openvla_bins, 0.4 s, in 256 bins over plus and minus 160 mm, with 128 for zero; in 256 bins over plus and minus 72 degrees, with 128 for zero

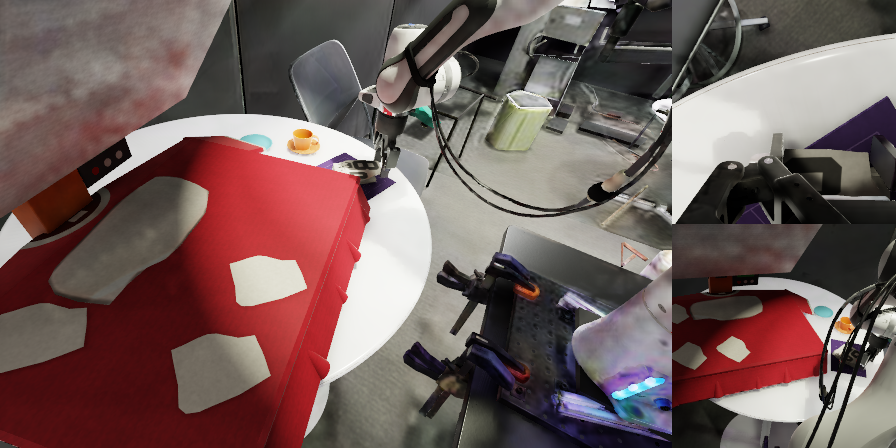R 123 -155 918, -10 73 68, 16 69 -71, 63. Camera 526, 10 -72 -69

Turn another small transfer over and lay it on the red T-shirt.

130 117 117 128 128 128 160
